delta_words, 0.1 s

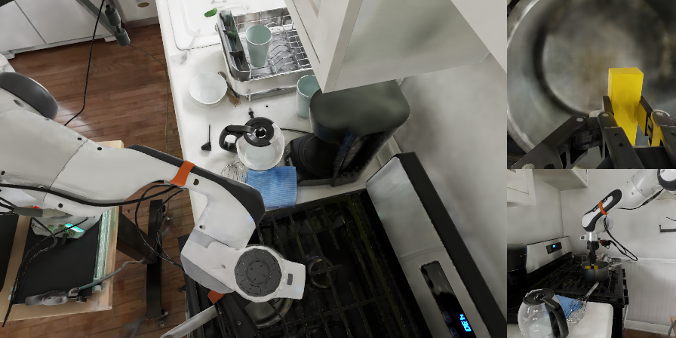R 11 837 115, 2 99 12, -60 -9 80, 28. Camera 958, 0 90 44, 100 0 0

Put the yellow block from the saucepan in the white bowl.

R left 34 up 56 away 19 tipnear 1 cw 1 tipright 1 close 28
